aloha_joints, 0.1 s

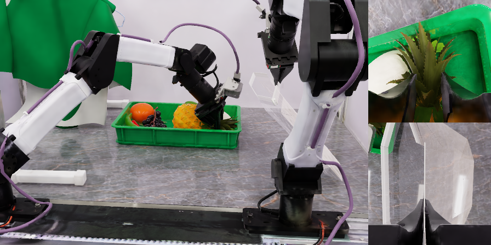R joints 6 62 66 -50 5 -4, 283 -287 235, 70 1 -72, 11 -99 10, 1. L joints -43 148 133 -39 24 61, 431 -152 60, 12 -67 -73, -90 23 -36, 26. Camera -733 -149 489, 93 8 -35, 9 -100 0
[-0.748, 2.579, 2.322, -0.677, 0.415, 1.063, 0.31, 0.103, 1.088, 1.156, -0.875, 0.079, -0.061, 0.02]

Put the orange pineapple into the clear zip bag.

[-0.738, 2.537, 2.395, -0.812, 0.424, 1.069, 0.00, 0.103, 1.088, 1.156, -0.875, 0.079, -0.061, 0.00]
